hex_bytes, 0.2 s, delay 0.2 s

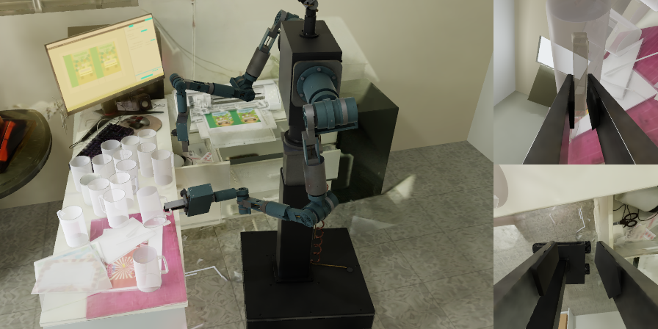R -264 1143 1813, 0 100 0, -2 0 100, 40. L -279 1117 1366, -93 -3 -36, -18 90 39, 11. Base. Camera 1222, 0 56 83, 100 0 0

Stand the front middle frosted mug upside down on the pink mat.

81978F7A37FF8107227EF77C7CA83382D7E9681FFF800800800
